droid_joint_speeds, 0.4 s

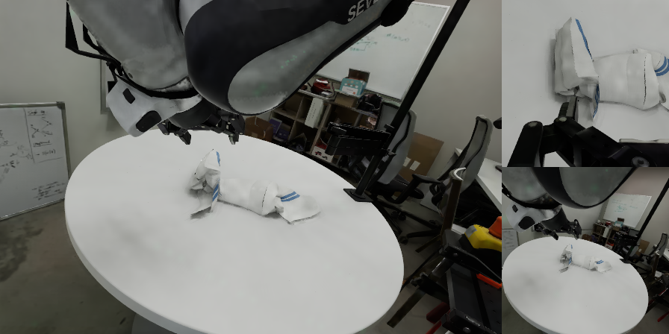R joints 18 49 8 -85 -58 107 -66, 670 113 183, 16 -74 -66, -84 -45 30, 87. Camera 378 460 360, 44 -79 -42, -78 -57 26

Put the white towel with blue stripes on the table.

[-0.03, 0.00, 0.04, 0.00, -0.03, -0.02, 0.01, 0.00]
